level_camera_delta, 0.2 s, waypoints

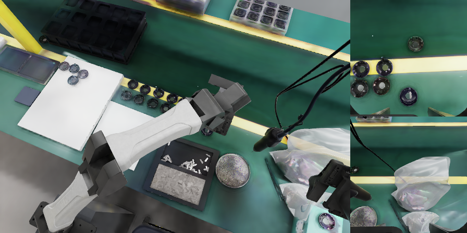R 349 535 61, 27 67 69, 93 0 -37, 73. L 109 677 275, 20 87 45, 91 1 -42, 62. Camera 762, 0 91 41, 100 0 0

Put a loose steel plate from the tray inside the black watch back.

R500500500500500500501 L475471484499499502512
